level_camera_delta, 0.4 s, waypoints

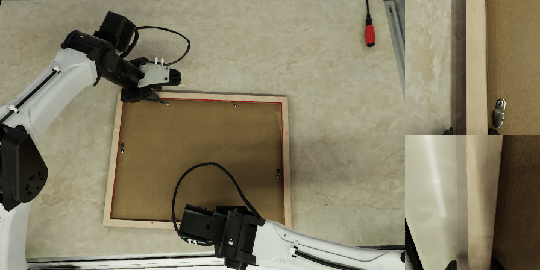R 58 735 -34, -1 100 -1, 2 1 100, 30. L -119 734 301, 50 87 -3, -5 0 -100, 29. Camera 758, 0 97 25, 100 0 0

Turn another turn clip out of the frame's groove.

R503472502500501498514 L476472497499500506515
